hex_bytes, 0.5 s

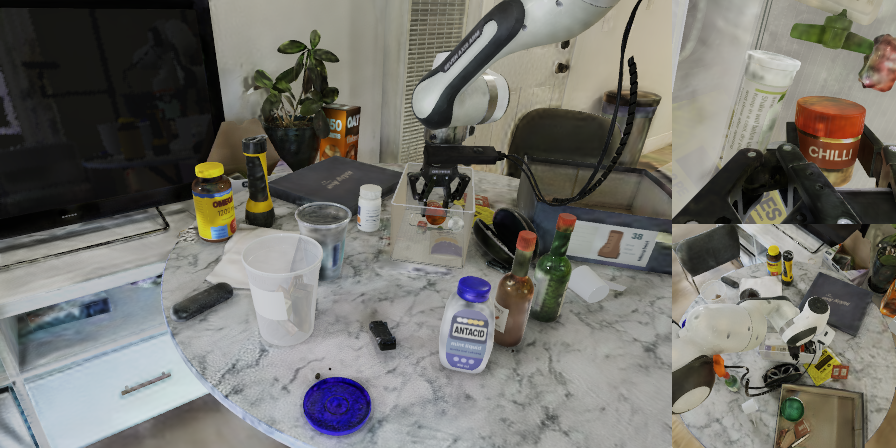R 228 427 912, -2 100 -2, -100 -2 -4, 44. Camera 458, 0 45 89, 100 0 0

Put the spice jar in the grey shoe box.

7FF80680380C800801F4B
